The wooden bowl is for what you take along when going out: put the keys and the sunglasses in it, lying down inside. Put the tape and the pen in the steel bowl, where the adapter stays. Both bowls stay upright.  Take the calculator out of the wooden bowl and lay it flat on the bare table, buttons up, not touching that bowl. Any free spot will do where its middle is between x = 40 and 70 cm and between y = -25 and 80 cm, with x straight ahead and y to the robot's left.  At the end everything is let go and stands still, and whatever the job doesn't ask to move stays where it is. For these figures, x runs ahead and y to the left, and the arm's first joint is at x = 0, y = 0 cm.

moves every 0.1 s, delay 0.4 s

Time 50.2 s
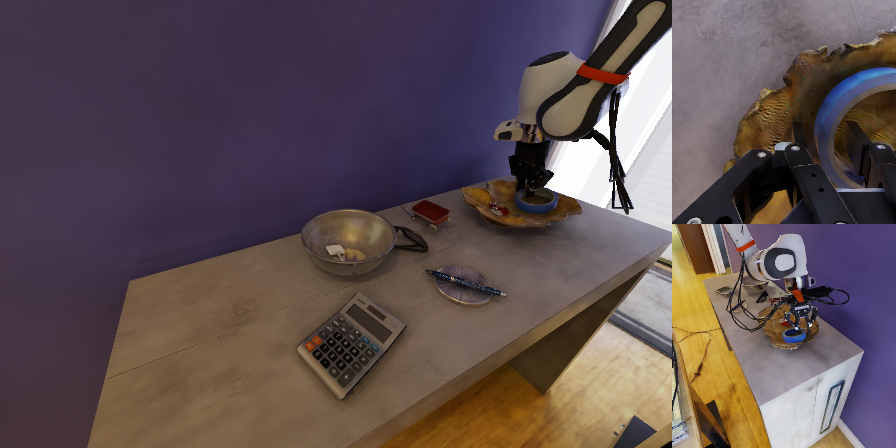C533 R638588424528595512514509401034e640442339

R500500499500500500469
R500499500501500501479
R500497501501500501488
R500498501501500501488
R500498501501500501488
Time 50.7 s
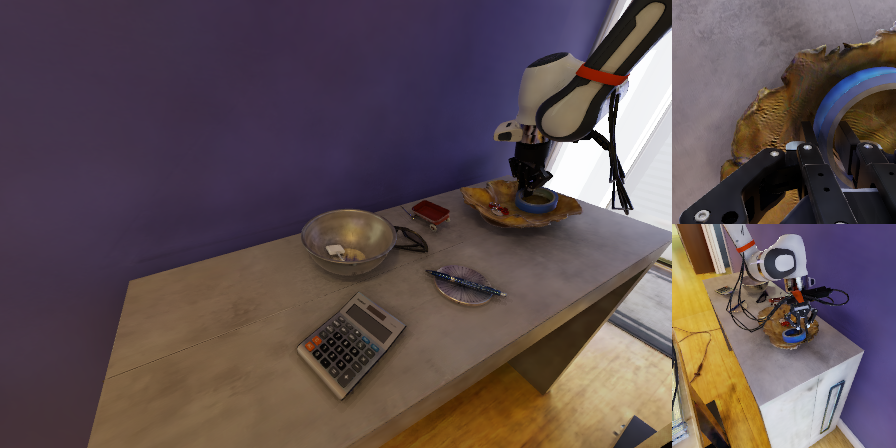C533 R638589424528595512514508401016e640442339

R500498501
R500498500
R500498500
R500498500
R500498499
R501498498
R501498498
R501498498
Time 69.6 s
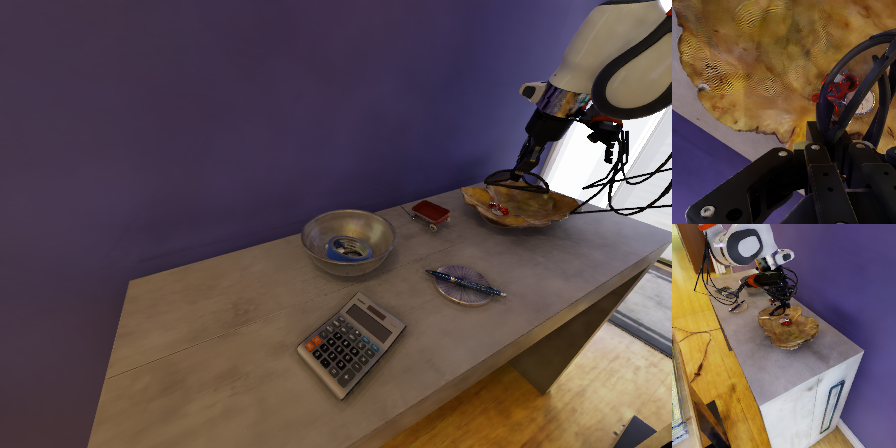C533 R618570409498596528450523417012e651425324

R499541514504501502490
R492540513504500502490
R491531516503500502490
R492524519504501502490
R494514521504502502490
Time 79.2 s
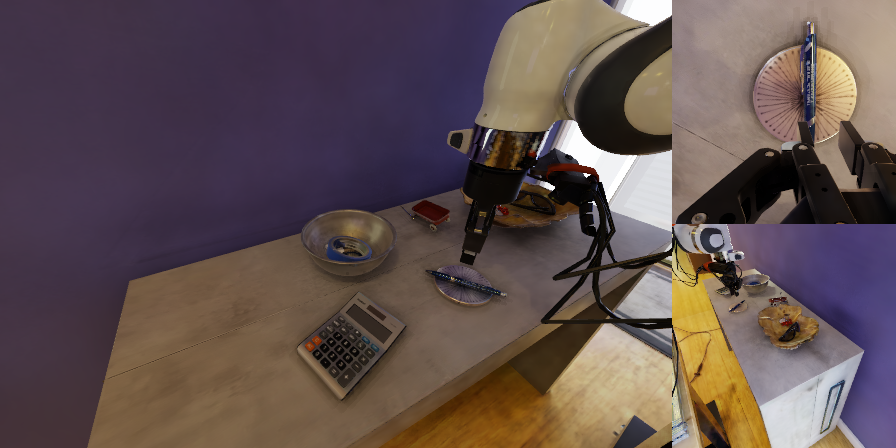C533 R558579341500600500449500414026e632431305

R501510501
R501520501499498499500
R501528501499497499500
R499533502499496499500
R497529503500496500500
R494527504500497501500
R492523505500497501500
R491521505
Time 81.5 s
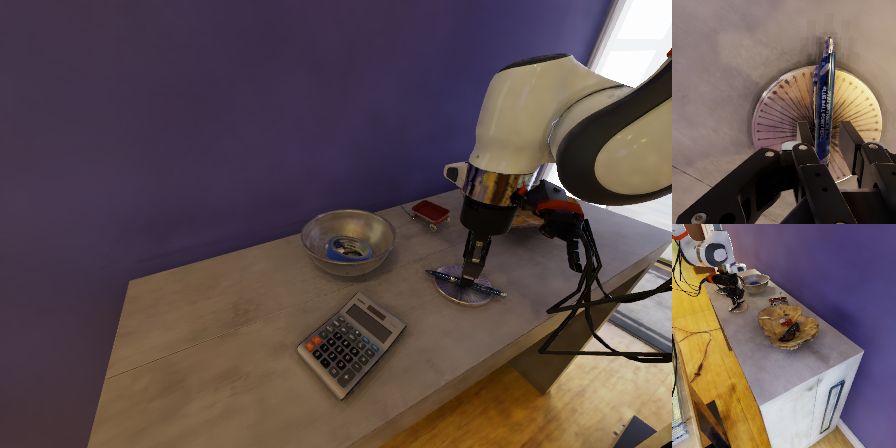C533 R561592341502600500452501412026e625438309

hold
R501498499
R502498499
R502498499
R502498499
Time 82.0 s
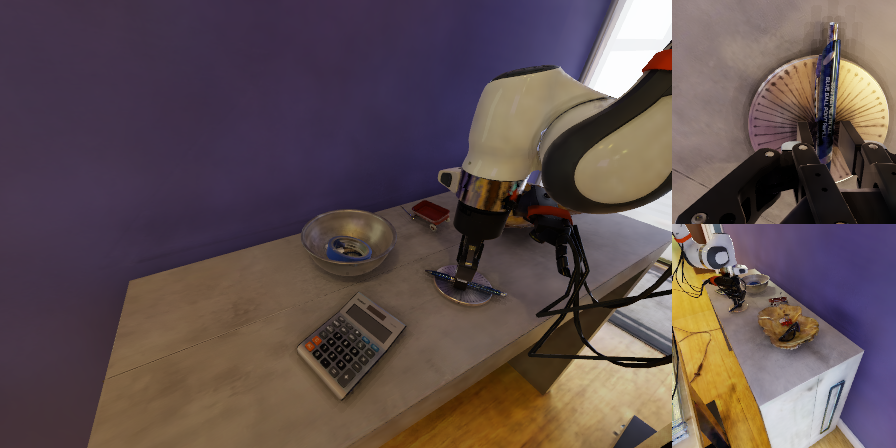C533 R559595341501600499453500412026e623440309

R502498499
R502498499
R502498499
R502498499
R502498499500500500474
R502498499500500500474
R502498499500500500477
R502498499500500500487
R502498499500500500489
R501498499500500500489
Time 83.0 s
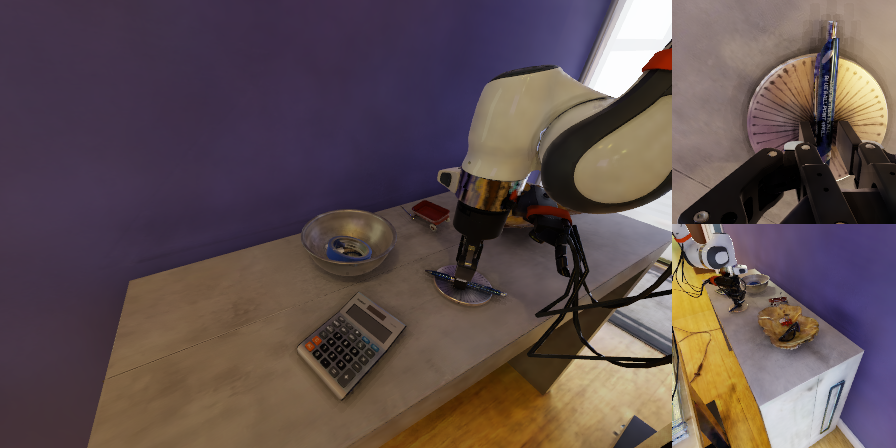C533 R559595341501600499453500412018e623440309

R501498500500500500490
R500499500
hold
hold
hold
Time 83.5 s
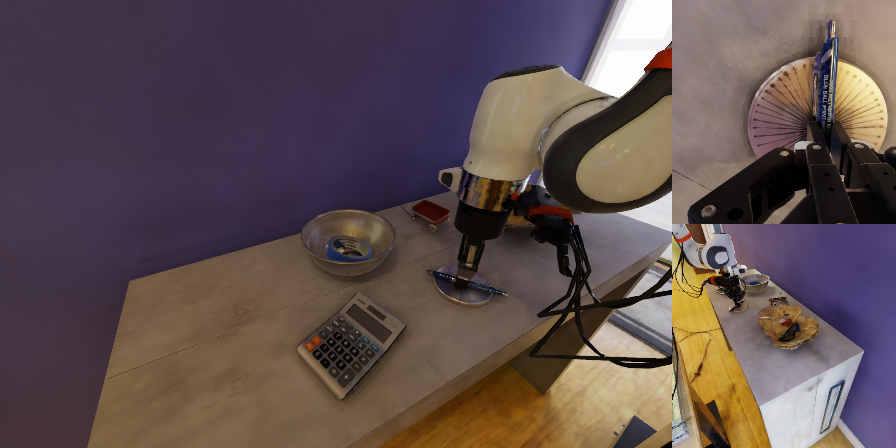C533 R559595341501600499453500412011e623440309

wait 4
R500494500
R499488500
R498472501
R498457501
R482448508
R466444515
R446452523
R432463530
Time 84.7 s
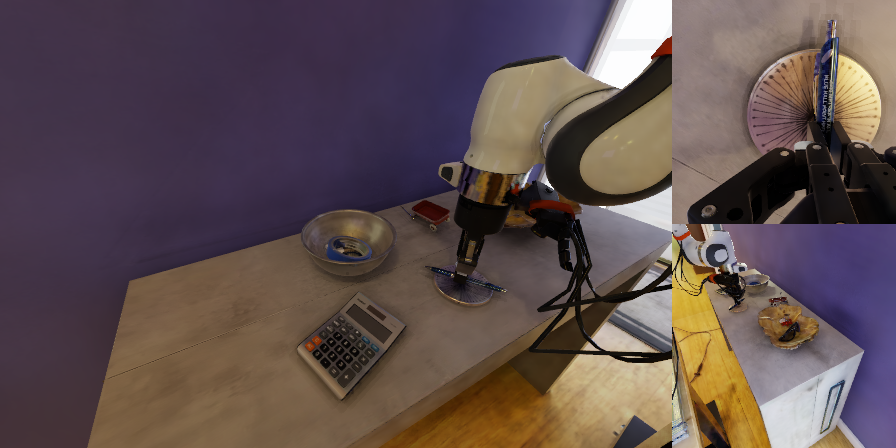C533 R558591341499600499452499412011e625438309

R423477535502501497490
R418489538502501497490
R416502540502502496490
R416510541502502496490
R424521538502502496490
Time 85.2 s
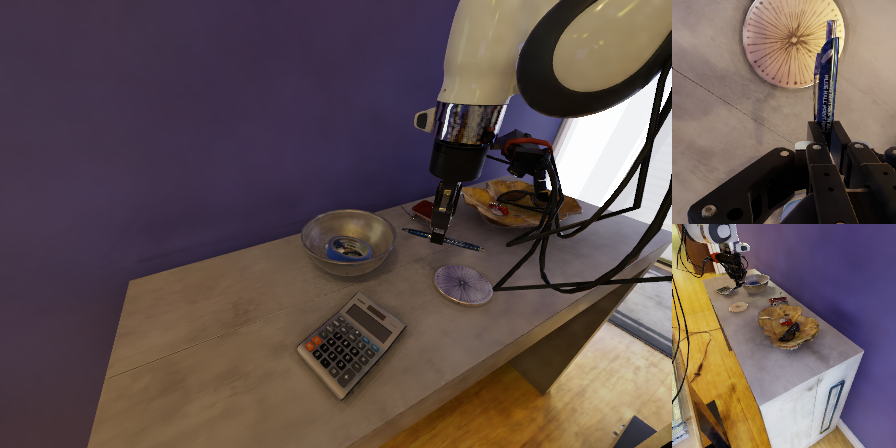C533 R542570346497600498453497412011e629435308

R432529534502501496490
R452542525502501496490
R469552517502501497490
R483551511502502497490
R490544507502502497490
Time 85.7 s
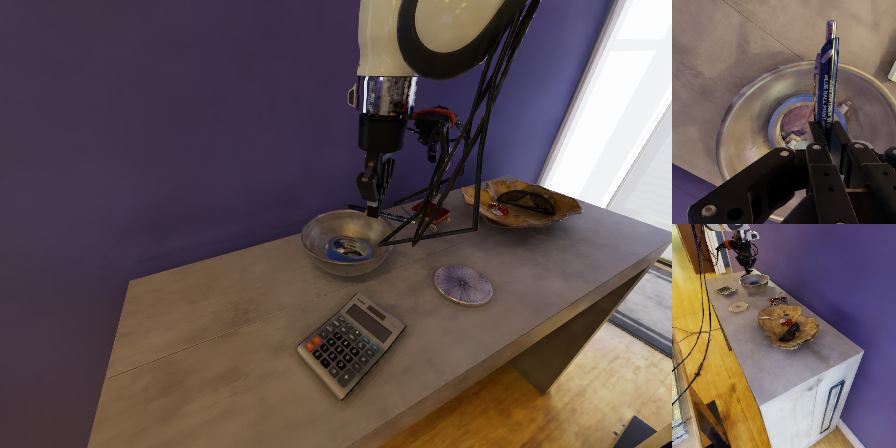C533 R516565357498600498453497412011e617450313

R493532505502502498490
R493524504
R494516504
R495511504
R496509504
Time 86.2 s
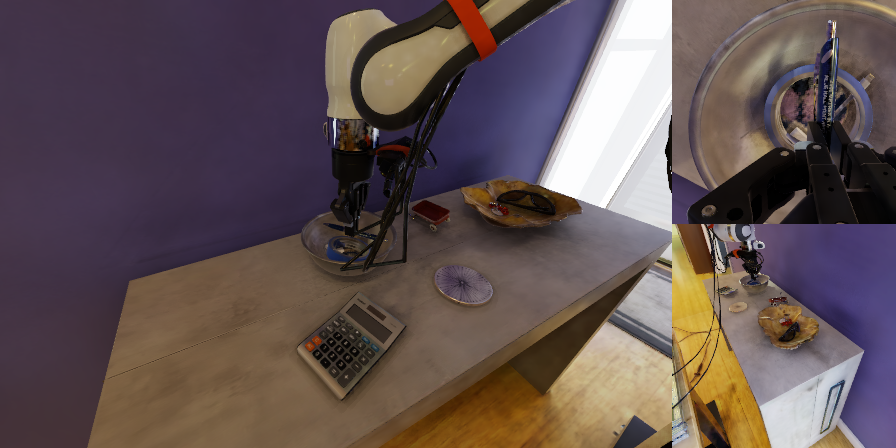C533 R507579361500600498453498412011e609468317

R497509504
R498509504
R498510503
R498509502
R499507502
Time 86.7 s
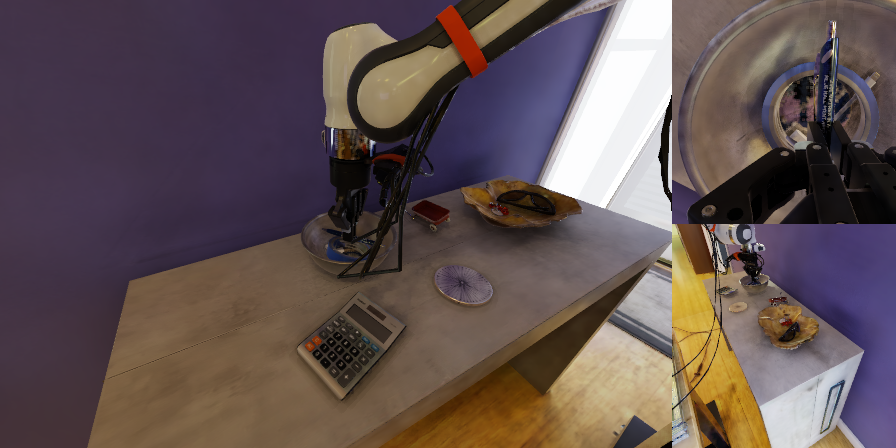C533 R506582362499600498453498412011e609472317

R499503501
hold
R501498500
R502497499
R502498499
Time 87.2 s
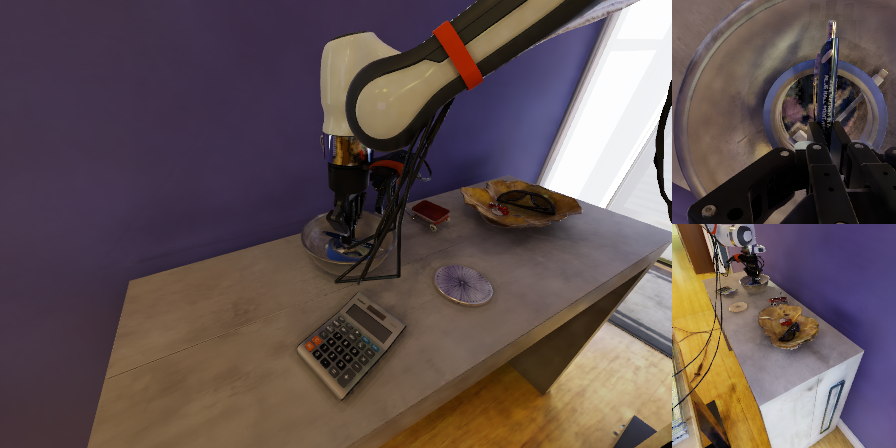C533 R506584362500600500452500412011e608474318

R502499499
R502499499
R502499499
hold
hold
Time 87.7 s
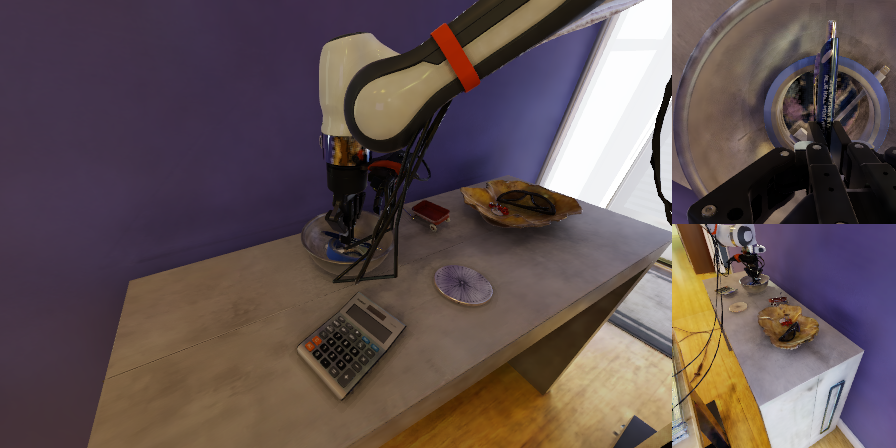C533 R505584363500600500452500412011e608475318

hold
R501499499500500500518
R502499499500500500518
R502499499500500500517
R502499499500500500508
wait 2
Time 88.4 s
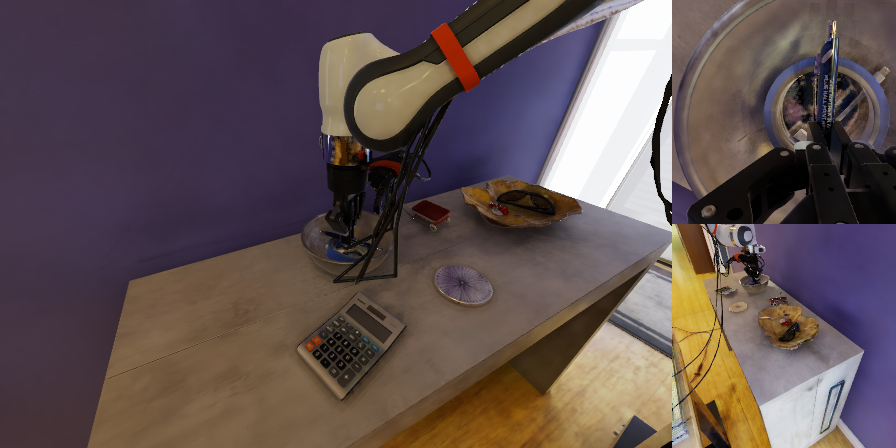C533 R505584363500600500452500412011e608475318

hold
hold
hold
hold
hold
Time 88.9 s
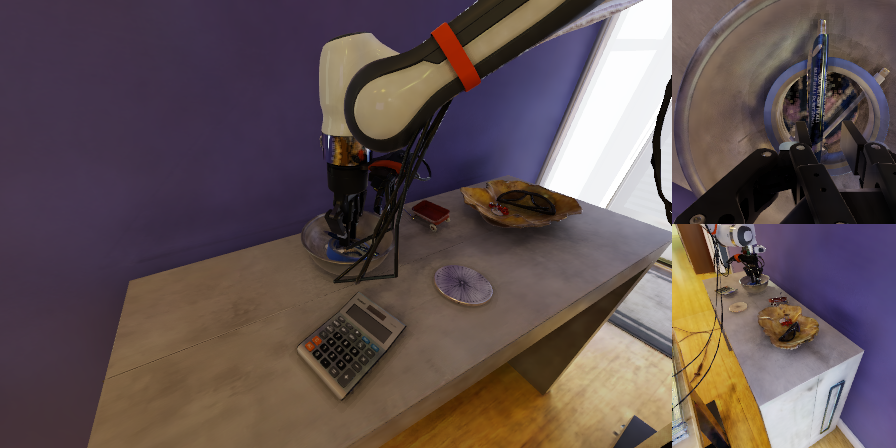C533 R506584363501600500452500412028e608475318

R498496501
R498491501
R500476500500499500540
R504462499500499500540
R511450495500499499540
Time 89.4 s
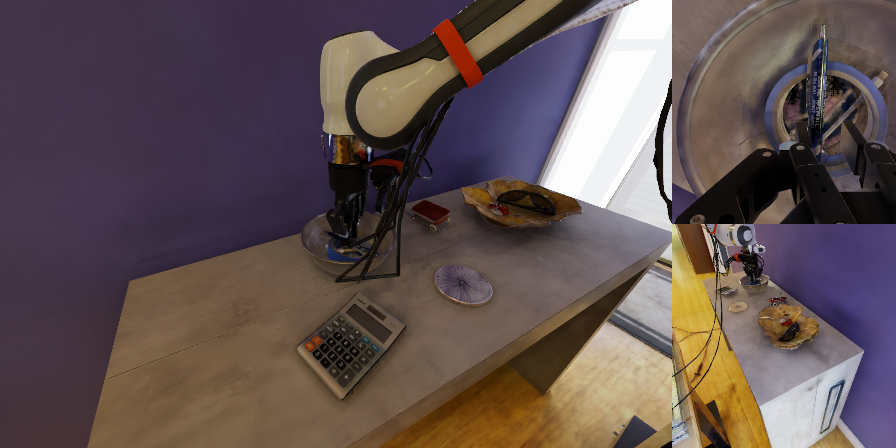C533 R506584362501600499452500412028e608473318

R519444492499499498540
R523448489499499498537
R524455489499499498527
R521469491499499498518
R518481493500499498509
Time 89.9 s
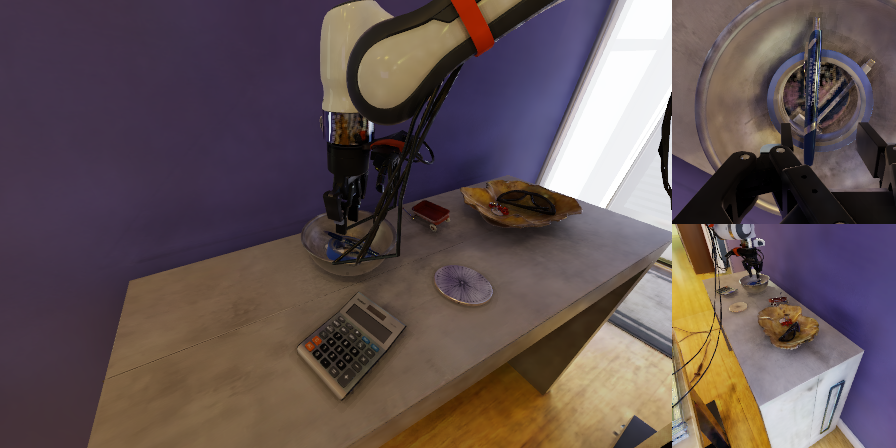C533 R505576363499600500452500412050e609469317

R513492496
R508498498
R504500500
hold
R499500502
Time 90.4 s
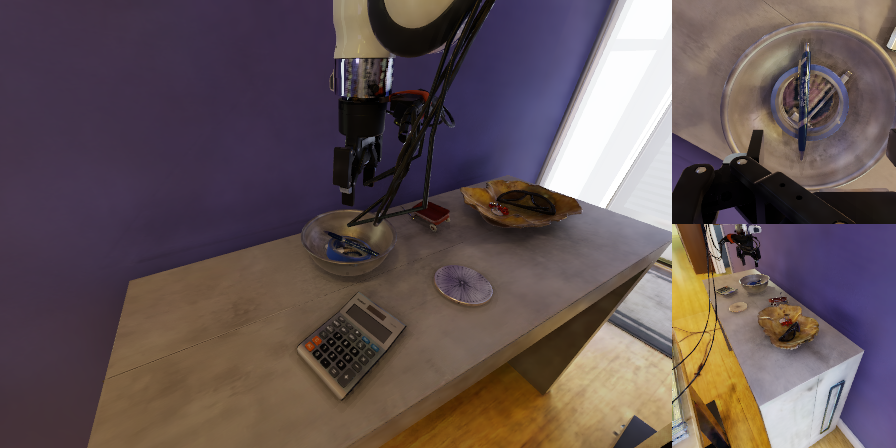C533 R511559360499600499452499412087e615454315

R498499502
R498499502
R498499503
R498499503
R498499502
R498500501
R498500501
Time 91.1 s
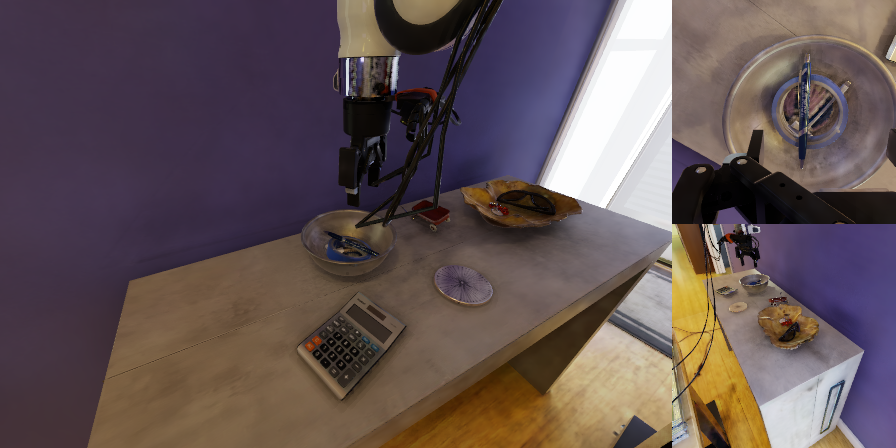C533 R513559359501600499452500412087e616452314

R498500501
hold
hold
hold
hold
hold
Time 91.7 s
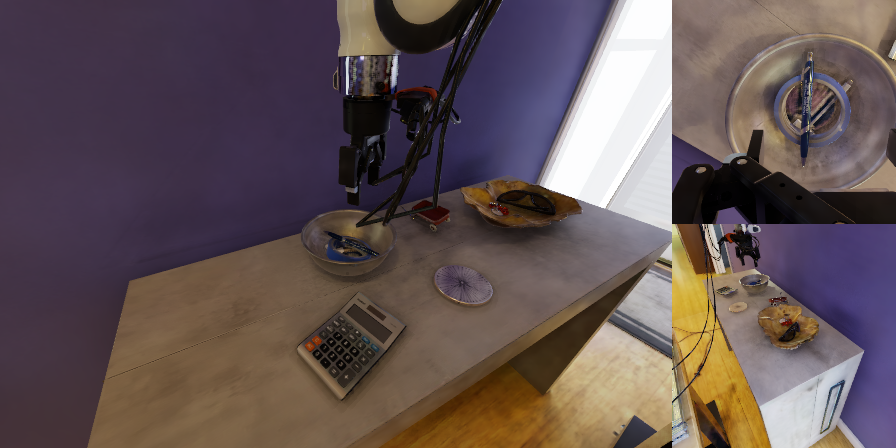C533 R513558360501600500453500412087e616452314

R499502500
hold
hold
hold
hold
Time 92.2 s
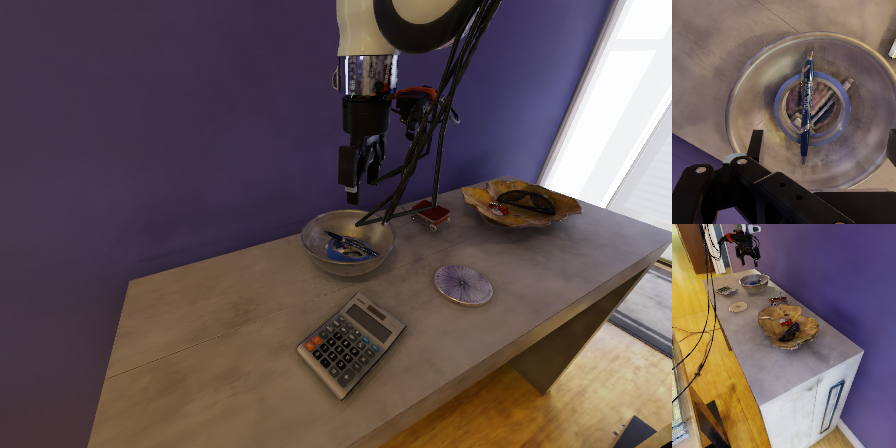C533 R513558360500600500453500412087e616452314

done
